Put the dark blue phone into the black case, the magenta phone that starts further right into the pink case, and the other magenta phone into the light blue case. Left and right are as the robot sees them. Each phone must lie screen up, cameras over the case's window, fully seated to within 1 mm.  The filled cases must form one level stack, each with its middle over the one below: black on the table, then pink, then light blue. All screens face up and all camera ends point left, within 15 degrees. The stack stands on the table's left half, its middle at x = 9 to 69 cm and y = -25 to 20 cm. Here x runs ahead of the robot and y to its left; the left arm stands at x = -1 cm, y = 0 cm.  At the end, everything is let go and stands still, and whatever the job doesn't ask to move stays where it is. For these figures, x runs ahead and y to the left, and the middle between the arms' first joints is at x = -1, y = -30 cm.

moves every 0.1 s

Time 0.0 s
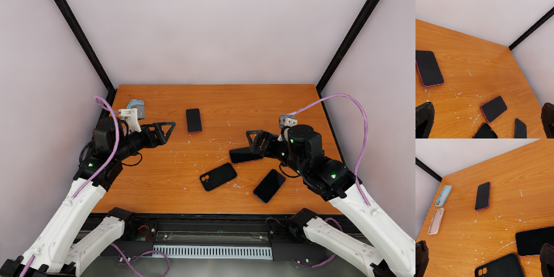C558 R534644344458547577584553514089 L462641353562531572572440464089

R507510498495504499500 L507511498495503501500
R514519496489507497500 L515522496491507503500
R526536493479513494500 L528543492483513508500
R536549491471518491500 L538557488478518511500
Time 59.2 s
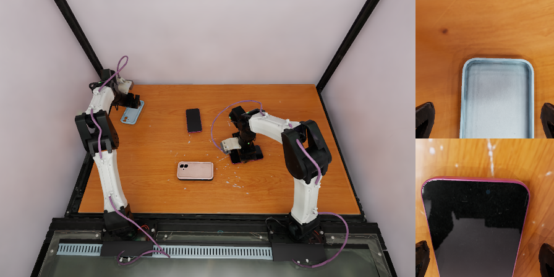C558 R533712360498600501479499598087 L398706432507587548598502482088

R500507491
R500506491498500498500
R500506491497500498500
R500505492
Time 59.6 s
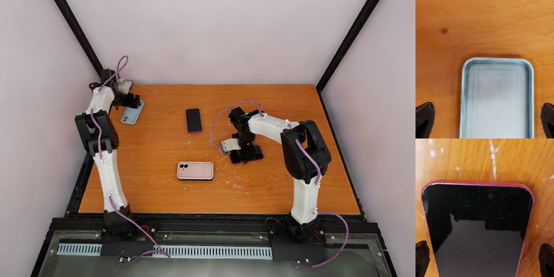C558 R532713359499600500479500598087 L398706432507587548598502482088

R501504494
R502502496
R502500498
hold
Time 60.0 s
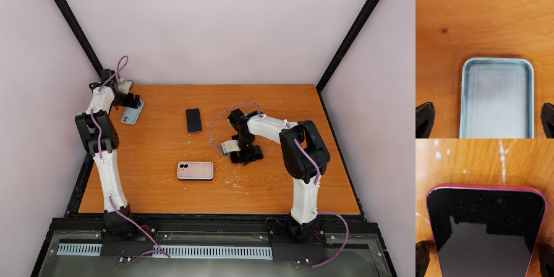C558 R532714358500600499479501598087 L398706432507587548598502482088

hold
hold
R500499500500500500472
R500498500500500500472
R500499500500500500481
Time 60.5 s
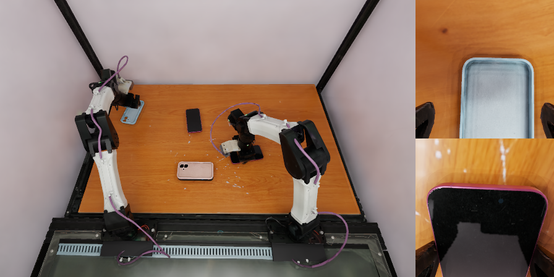C558 R532714358500600499479501598071 L398706432507587548598502482088

R500499500500500500489
R500499500500500500489
R500499500500500500489
R500494500
R500490500
R500481500
R499473501
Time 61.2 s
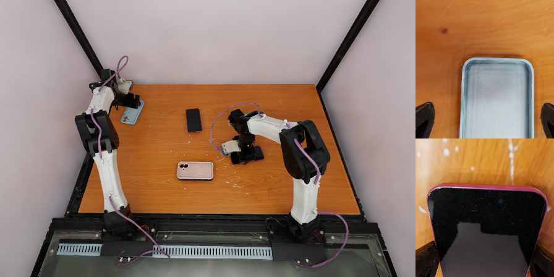C558 R533714356501600496479504598071 L398706432507587548598502482088

R490463500502501501490
R481455500504502502490
R460457490504505502490
R444460482504508502490
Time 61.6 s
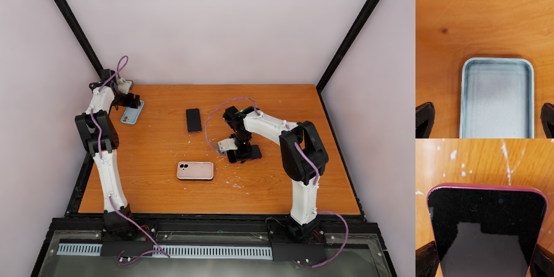C558 R527707354502600495480505598071 L398706432507587548598502482088

R431468475504511502490
R426476471503513501490
R431485473501515501490
R436494475499517500490
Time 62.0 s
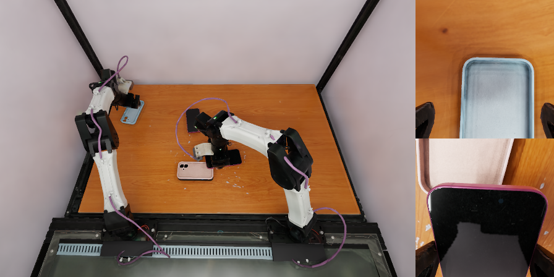C558 R503700345501600499485501599071 L398706432507587548598502482088

R445498479499516499490
R450497482500515500490
R456497487500512501490
R462498491500510501490
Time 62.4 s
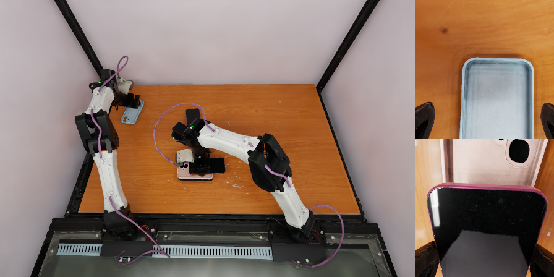C558 R487702339503600498495502600071 L398706432507587548598502482088

R471499497500508501490
R478501500500506501490
R487498501500504501490
R492495501
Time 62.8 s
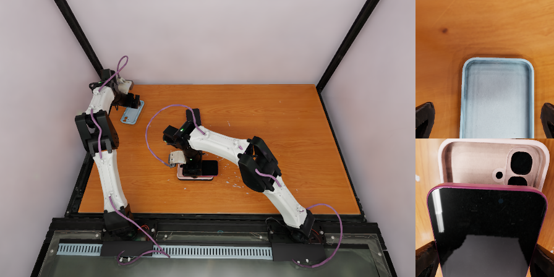C558 R481704338504600497500503600071 L398706432507587548598502482088

R494493502
R494492502501501503490
R494493502501500503490
R494493502501500504490
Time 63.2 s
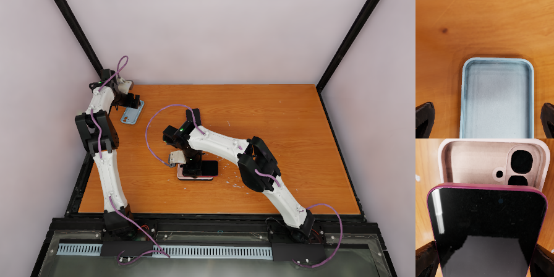C558 R481704338505600497501503600071 L398706432507587548598502482088

R494493502501500503490
R495494502
R495495502
R498497501
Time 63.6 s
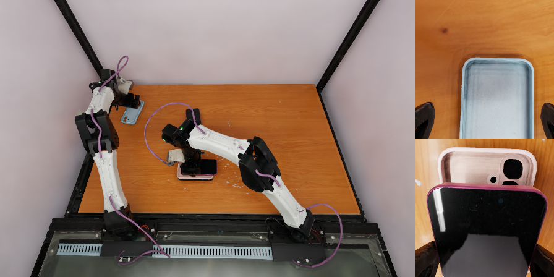C558 R480703339503600498501501600071 L398706432507587548598502482088

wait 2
R495501499
R490502499
R487503499
R487506499
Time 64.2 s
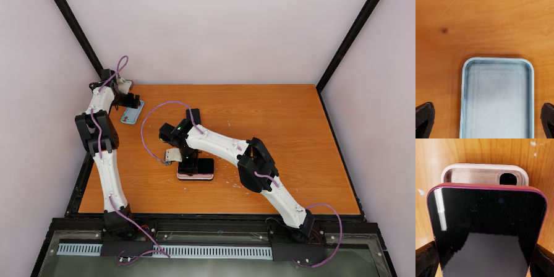C558 R477701339500600500501500600071 L398706432507588548598502482088

R495511498498500497490
R500513499498501497490
R503513499498501497490
R503512499
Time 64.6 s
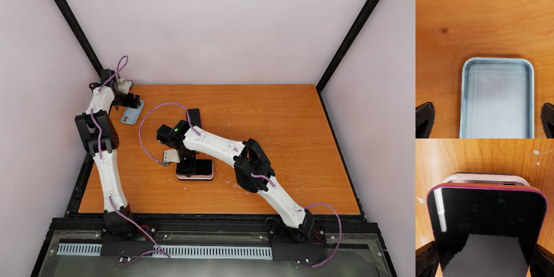C558 R475703339501600499501501600071 L398706432507588548598502482088

R502513499
R502515499
R503515499
R503516499
R502515499
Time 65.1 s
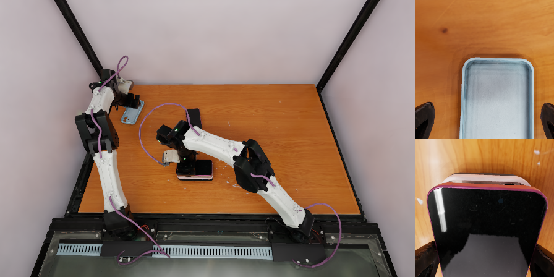C558 R475704339502600499501501600071 L398706432507588548598502482088

R503515499
R502513499
R503514499
R503513499
R503513499
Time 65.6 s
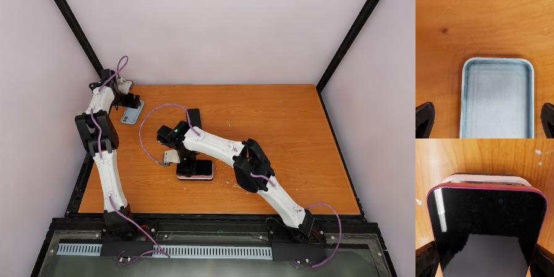C558 R475705339502600499501501600071 L398706432507588548598502482088

R502512499
R501509500
R501504500
hold
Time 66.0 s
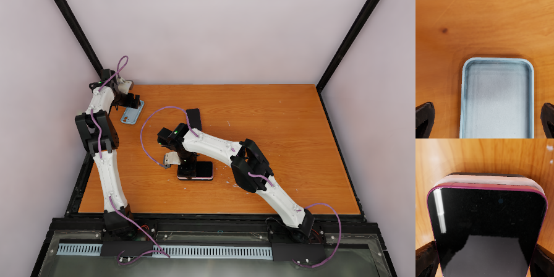C558 R476708339504600498501502600071 L398706432507588548598502482088

hold
R500497501
R500497501
R500497501
R500497501
R500497501
R500498501
R500498501
R500498501
R500498500
R500498500
R500498500
R500498500
R500498500
R500498500
R500498500500500501514
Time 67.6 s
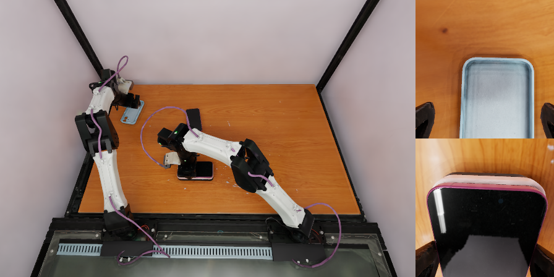C558 R476708339504600498501502600072 L398706432507588548598502482088

R500498500500500501512
R500498500500500500510
hold
hold
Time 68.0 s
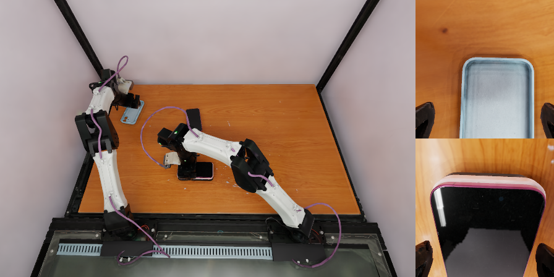C558 R476708339504600498501502600082 L398706432507588548598502482088

R500498500
R500491501 L504502498500501500500
R500483500 L508504496500503500500
R503484501 L509504496500503500500
R506490500500500502500 L507496499502503500500
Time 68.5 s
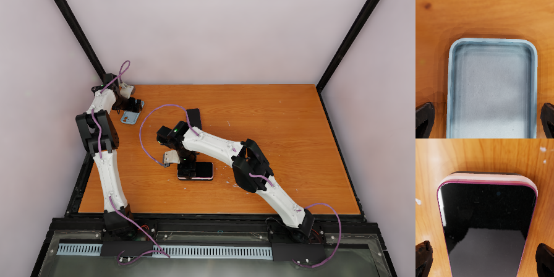C558 R476705339503600498501502600082 L399712428508590543598500481088

R510497499 L505487506505503501500
R512500499 L503484507506503501500
R508501502501499503460 L502483508506502501500
R507503503501499504460 L501484507506502501500
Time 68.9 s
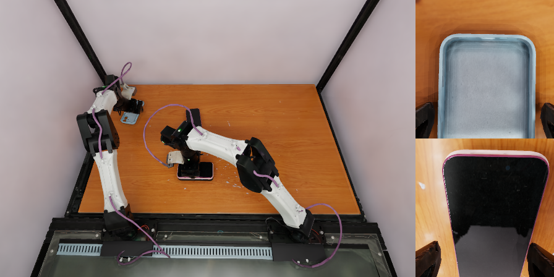C558 R480704337504600497502503600056 L400713428509590542598500481088

R503506503501499504471 L501483507506502501500
R499507503502498504500 L501483507506502501500
R499514503501498501500 L501484507506502501500
R501521500499498499500 L502487506505502500500
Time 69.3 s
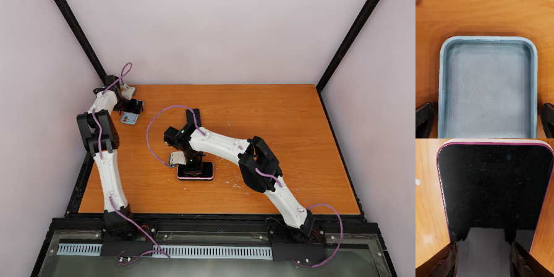C558 R481706337503600497502503600040 L400714429508590544598500481088

R505527498498498497500 L502489506505502500500
R509534496496499494500 L502491505504502500500
R511538495496499493500 L502493504504502500500
R513541493495499491500 L502494503504502500500
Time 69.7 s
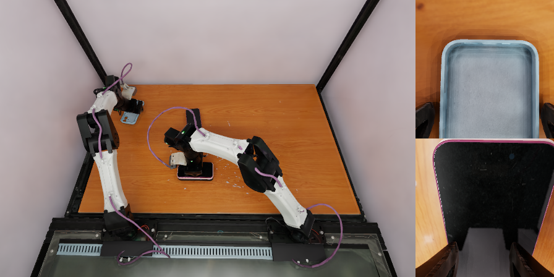C558 R482707337503600497502503600040 L400714429508589545598501481088

R515546492494499490500 L502495503503502500500
R518550490493499489500 L502496502
R519554489492499488500 L502496502
R521555488492499487500 L502496502
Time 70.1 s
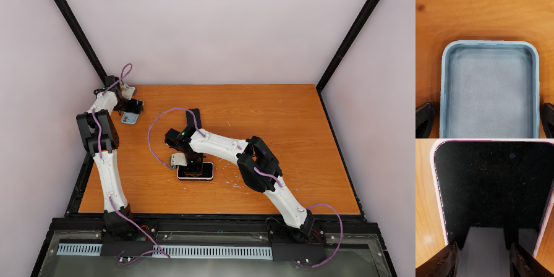C558 R482708337503600497502503600040 L400714429508589546598501480088

R522556488492499486500 L502496502
R524558487491499485500 L502496502
R523558487491499485500 L502495502
R523558487491499485500 L502496502
R523557487491499485500 L502496502
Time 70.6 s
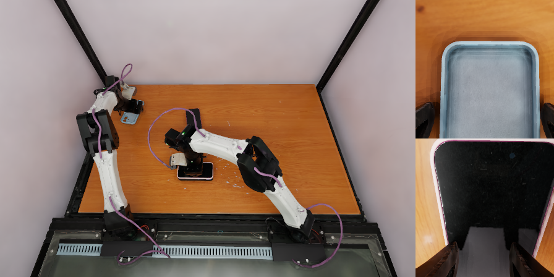C558 R482709337503600497502503600040 L400714430508588546598502480088

R523557487491499485500 L502496501
R523557487491499485500 L502496501
R523557487491499485500 L502496501
R523557487491499485500 L501496500
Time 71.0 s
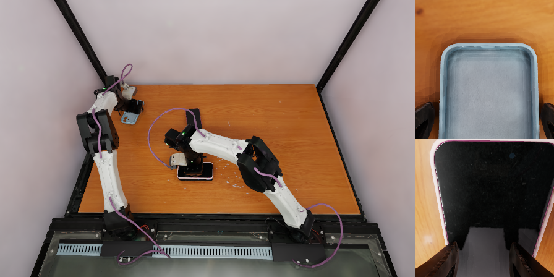C558 R482709337503600497502503600040 L400714430509588547598502479088

R523557487491499485500 L501496500
R523557487491499485500 L501496500
R523557487491499485500 L501496500
R523557487491499485500 L500496500
R523557487491499485500 L500497500
R523557487491499485500 L500497500
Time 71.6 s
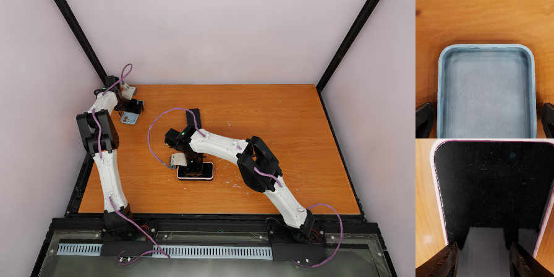C558 R482709337503600497502503600040 L400714430510588547598501479088

R523557487491499485500 L499497500
R524557487491499485500 L499497500
R523557487491499485500 L499497500
R523557487491499485500 L500498500
R523557487491499485500
R523557487491499485500
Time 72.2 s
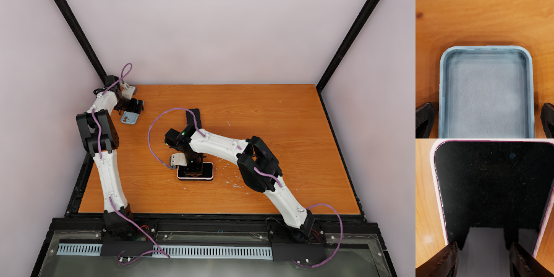C558 R482709337503600497502503600040 L401713430510588547598501478088

R523557487491499485500
R523557487491499485500
R523557487491499485500
R523557487491499485500 L498500500500499500476
R523557487491499485500 L499500500500499500476
R523557487491499485500 L499500500500499500484
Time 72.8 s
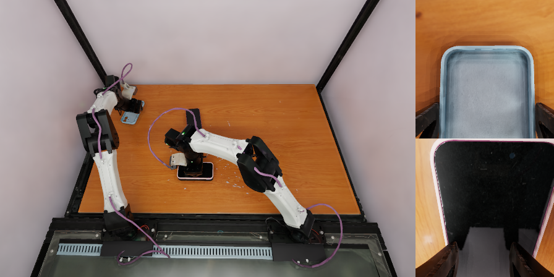C558 R482709337503600497502503600040 L401713430510588547598501478075

R523557487491499485500 L498500500500499500490
R523557487491499485500 L499500500500499500490
R523557487491499485500 L499500500500499500490
R515541492494499490500
R507524497497499495500
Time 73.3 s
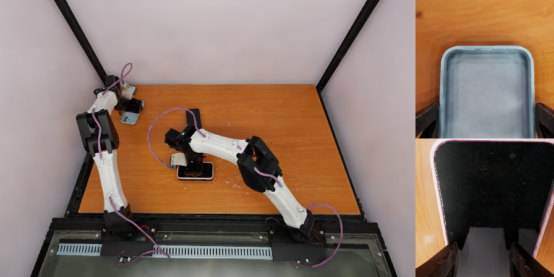C558 R482708337503600497502503600040 L401713430509588547598501479075

R501509500499499499500
R495495503502499502500
R495491503 L499495500
R495488503 L499491500
R496480504 L500482500
R497474503 L500474501
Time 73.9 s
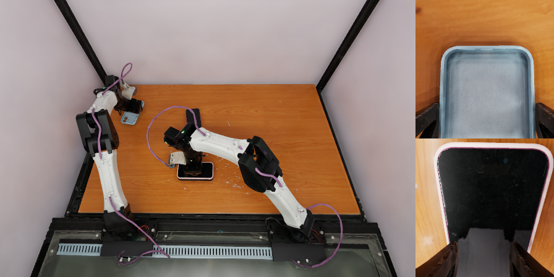C558 R481706338501600498502502600040 L401713429509589545598500479075

R513473503501506502500 L506464495502504501490
R528476502501513502500 L512455490503508501490
R552478502501525503515 L529460470503517501490
R565480505502535505515 L544471454501525500490
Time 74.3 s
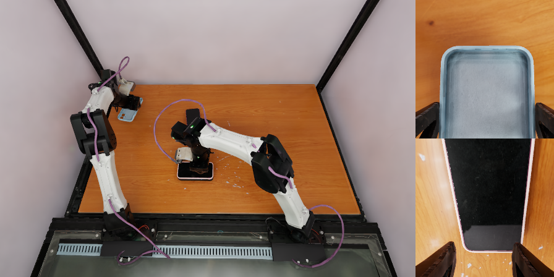C558 R491698337501600497515503599049 L404701423511588546597502474075

R572484508504543507523 L558489439500532499490
R572486510506546508514 L564496440502536499490
R566489511507545508519 L565500441504538498490
R562491511507543507511 L565499443505539498490
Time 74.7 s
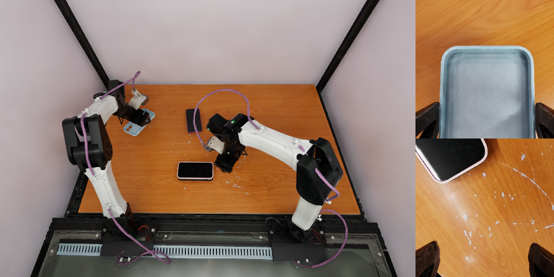C558 R516691338495600503556501583073 L422699399524590536585499447075

R552494511506538505514 L564497444506539497490
R546497510505533503508 L564497443506539497490
R534500509504525502509 L564498441505539497490
R527503507503520501500 L564500439504539497490
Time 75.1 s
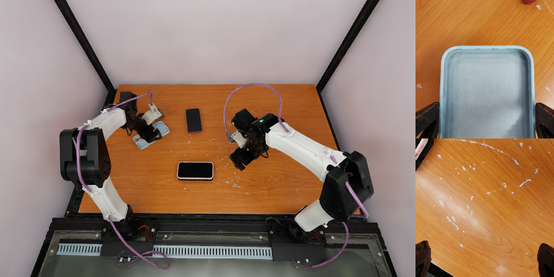C558 R530687340492599509579501561086 L440698379536589528561500421075

R515505506502512500500 L564501437503539496490
R507507505502507499500 L564502434501538496490
R502508505501503499500 L561503435500536496490
R501509504 L558503435498535497490
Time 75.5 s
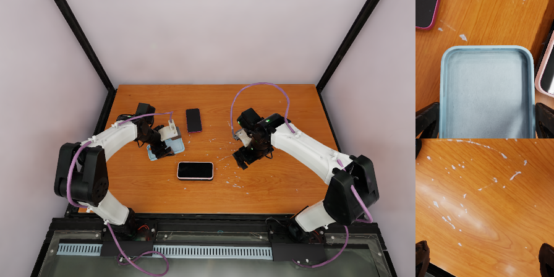C558 R533686340492599510583501555087 L459697359544588516528503404075

R502508504 L552505440497530497490
R501508504 L547507446496527497490
R501507504 L540510457496520498490
R501505504 L536511467496516498490
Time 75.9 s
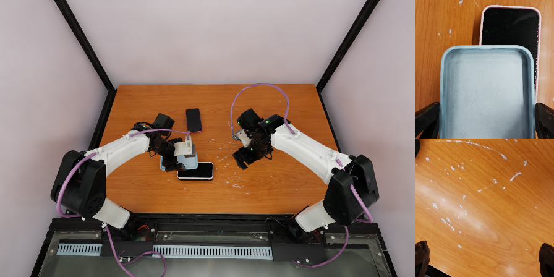C558 R533687341492599511584501555087 L473697343547588504502503400075

R501504503 L530512480496510498490
R502504502 L525513491497505498490
R502504500 L517512498496501498490
R501504500 L510513500496500499490
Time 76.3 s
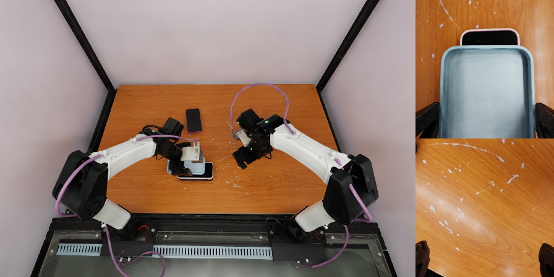C558 R533688342493599511584500555087 L479697340548587502495505400075

R501502499 L505513500495500499490
L503513499495500500490
L503513498495500500490
L503513498495500500490
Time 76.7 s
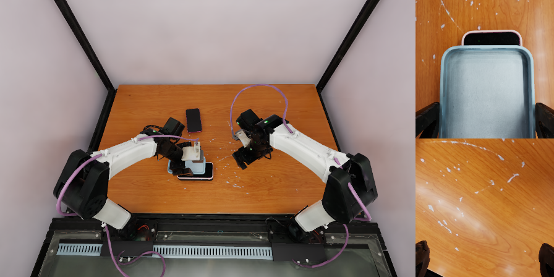C558 R533689341493599511584500555087 L480698340548588502496504400075

L502511498495501500490
L502507497496501499490
L502501498
L502498499
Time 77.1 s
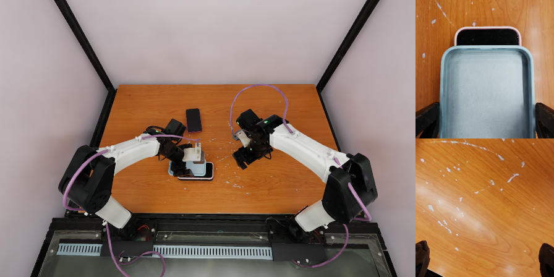C558 R533689341493599511584500555087 L480701339548588498496500400075

L501498500
hold
hold
hold
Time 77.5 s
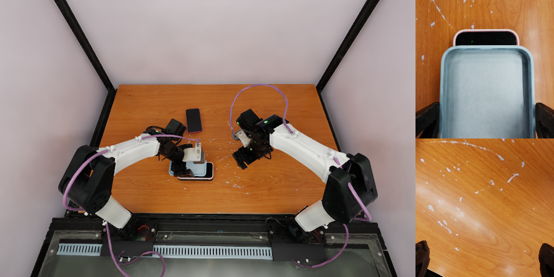C558 R533689341493599511584500555087 L480701339549587497496499400075

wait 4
L505501501
L511502501
L517503501
L522503501501499499490
L522501503
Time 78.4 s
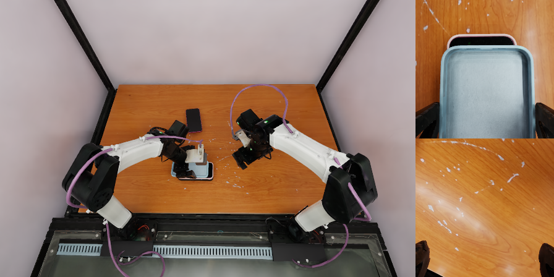C558 R533689341493599511584500555087 L483703338549587496495498400075

L519498506503497499490
L513500508503497500490
L509502508503497500490
L505504508503498501490
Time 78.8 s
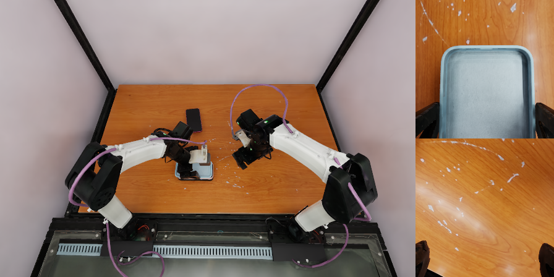C558 R533689341493599511584500555087 L486703338550586496495498400075

L504505507503498501490
L503505505502498501490
L502506504
L501505503
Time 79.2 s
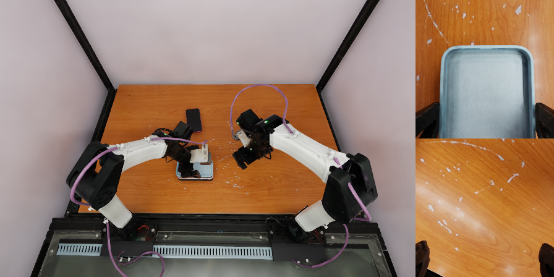C558 R533689341493599511584500555087 L487704339551586497496499400075

L501505502
L501505500
L500505500
L500505500
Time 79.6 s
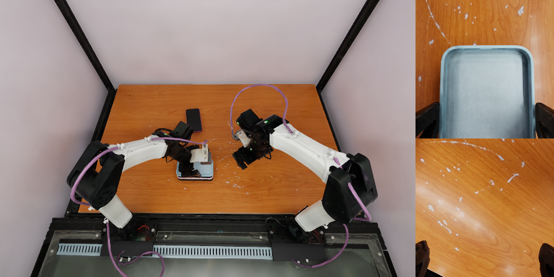C558 R533689341493599511584500555087 L488704340551586498496500400075

L499505500
L499504499
L499503499
L499502499
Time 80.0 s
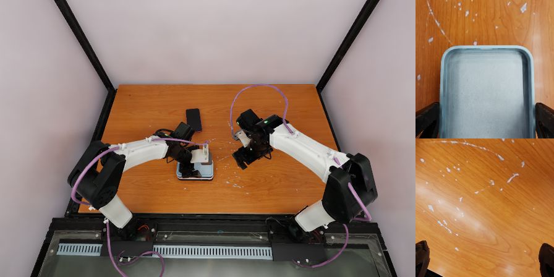C558 R533689341493599511584500555087 L487705340550587499497500400075

hold
hold
hold
hold
L500500500500501500515
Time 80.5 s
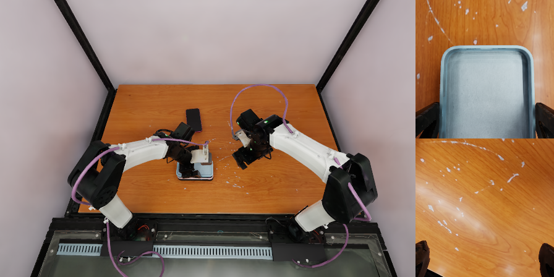C558 R533689341493599511584500555087 L487705340549587499498500400076

L500499500500501500515
L500500500500501500512
hold
hold
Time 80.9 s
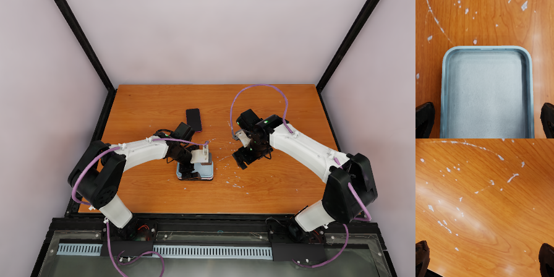C558 R533689341493599511584500555087 L487705339549587499498500400088

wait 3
L500494500
L500490500
L500481500
L501472501
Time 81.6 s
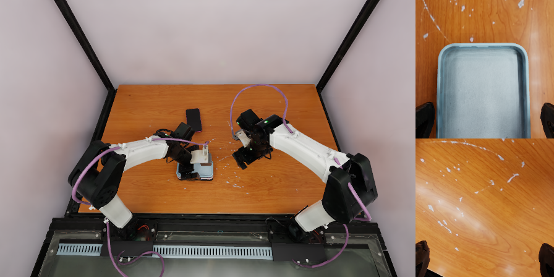C558 R533689341493599511584500555087 L487705339548588497497499400088

L501468518502489499500
L498468533502479499500
L493474558502461499500
L488479578502447500500
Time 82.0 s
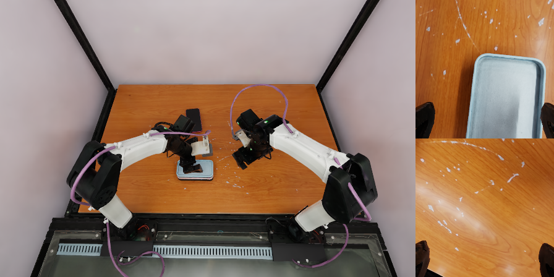C558 R533689341493599511584500555087 L487698347548588507514500401088

L484485595502436500500
L485491603502430500500
L483492607502427499500
L481490609503424499500
